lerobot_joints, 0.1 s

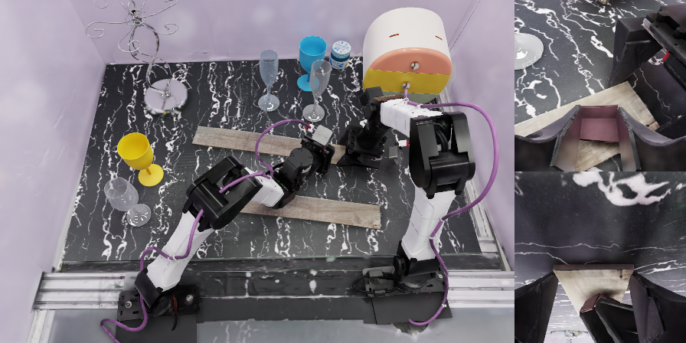R joints 3 114 73 -47 -10 109, 373 -224 12, 4 16 -99, -96 27 0, 69. L joints -54 137 75 54 -11 -5, 385 -174 34, 73 -67 -15, -67 -74 7, 36. Camera -174 47 962, 47 -1 -88, -8 -100 -3
{"right_j1.pos": 3.2, "right_j2.pos": 113.6, "right_j3.pos": 73.3, "right_j4.pos": -46.7, "right_j5.pos": -9.6, "right_j6.pos": 109.1, "right_grip.pos": 75, "left_j1.pos": -54.4, "left_j2.pos": 137.4, "left_j3.pos": 74.9, "left_j4.pos": 54.1, "left_j5.pos": -11.0, "left_j6.pos": -5.0, "left_grip.pos": 39}

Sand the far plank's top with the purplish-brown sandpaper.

{"right_j1.pos": 3.5, "right_j2.pos": 116.9, "right_j3.pos": 70.9, "right_j4.pos": -42.2, "right_j5.pos": -8.4, "right_j6.pos": 108.8, "right_grip.pos": 55, "left_j1.pos": -54.4, "left_j2.pos": 137.9, "left_j3.pos": 72.9, "left_j4.pos": 52.0, "left_j5.pos": -12.5, "left_j6.pos": 0.1, "left_grip.pos": 0}
